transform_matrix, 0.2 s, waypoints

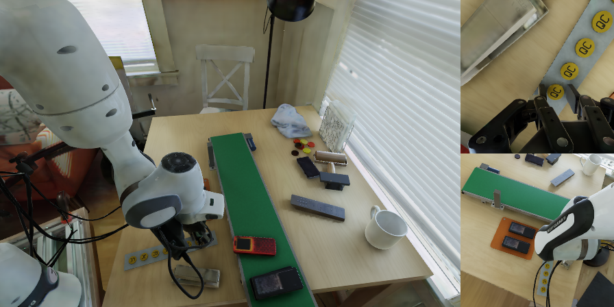R 379 -21 14, 0 0 -100, -24 97 0, 33. Camera 303 -359 679, 38 63 -68, 85 -53 -2
matrix: -0.972 -0.237 0.002 0.379 -0.237 0.972 -0.004 -0.021 -0.001 -0.004 -1.000 0.014; gripper: 0.033

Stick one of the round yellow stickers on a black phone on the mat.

matrix: -0.971 -0.239 0.004 0.380 -0.239 0.971 -0.004 -0.021 -0.003 -0.005 -1.000 0.010; gripper: 0.034
